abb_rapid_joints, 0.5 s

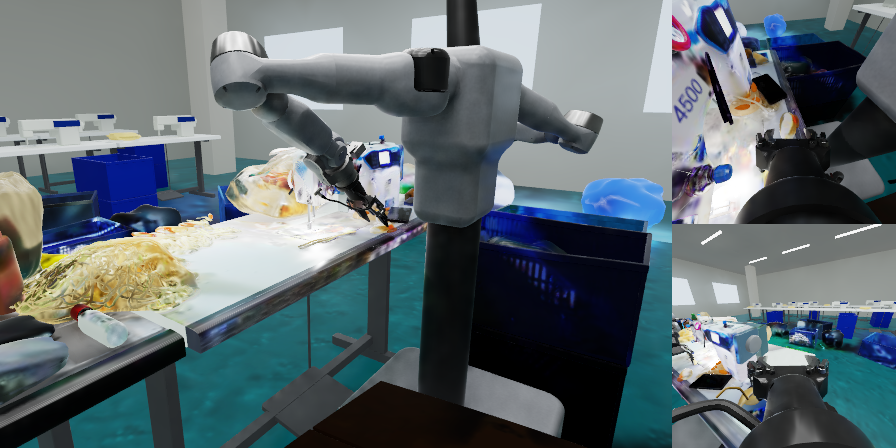R joints -117 45 98 86 52 -6 -75, 302 -561 204, 83 49 -27, 50 -87 -2, 88. L joints 150 37 -88 -129 -51 20 21, 226 -27 32, -14 -65 -75, -98 22 0, 70. Camera -383 1030 362, 56 -78 -27, -81 -58 0
T_ROB_R: MoveAbsJ [-116.7,44.9,97.7,86.4,51.9,-6.1,-74.9], vmax, fine, tool0;
T_ROB_R: g_MoveTo 87.8;
T_ROB_L: MoveAbsJ [150.4,37.3,-88.0,-128.6,-51.2,19.8,20.8], vmax, fine, tool0;
T_ROB_L: g_MoveTo 70.3;

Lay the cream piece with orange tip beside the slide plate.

T_ROB_L: MoveAbsJ [149.9,38.6,-87.2,-128.4,-52.1,19.6,19.7], vmax, fine, tool0;
T_ROB_L: g_MoveTo 69.5;
